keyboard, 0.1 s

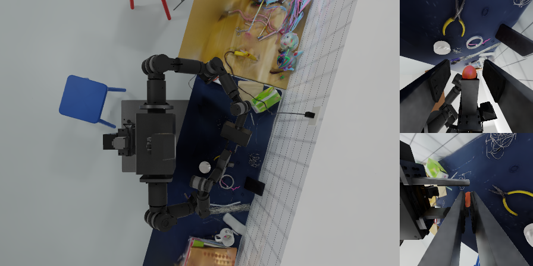R 205 1803 -168, 42 78 46, -19 57 -80, 5. L 213 1819 -146, -20 58 -79, 88 -25 -40, 46. Camera 1990, 2 100 -3, 100 -2 0

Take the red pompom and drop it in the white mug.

R> d20 f11 s40 k4 e3 j1 x3 L> a1
